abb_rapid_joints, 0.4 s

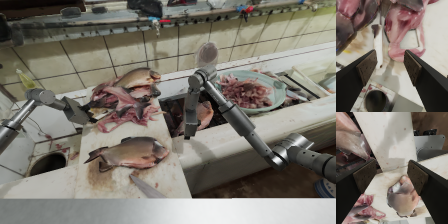R joints 143 -103 -102 -77 26 117 138, 482 -93 127, 0 0 -100, -100 5 0, 54. L joints 70 87 -91 -88 -39 76 32, 613 426 75, 35 -32 -88, -75 -66 -6, 46. Torso joints 369. Base. Camera 86 0 716, 67 0 -75, 0 -100 0
T_ROB_R: MoveAbsJ [143.4,-103.0,-101.6,-77.2,25.5,116.7,137.6], vmax, fine, tool0;
T_ROB_R: g_MoveTo 53.9;
T_ROB_L: MoveAbsJ [69.8,86.8,-90.7,-87.6,-38.9,76.0,32.2], vmax, fine, tool0;
T_ROB_L: g_MoveTo 46.0;
Set_torso [369.0];
Set_base [0.0,0.0,0.0];

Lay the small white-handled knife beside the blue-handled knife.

T_ROB_R: g_MoveTo 54.3;
T_ROB_L: MoveAbsJ [65.0,85.8,-91.3,-81.1,-39.0,74.9,32.2], vmax, fine, tool0;
T_ROB_L: g_MoveTo 45.9;
Set_base [0.0,0.0,-0.1];
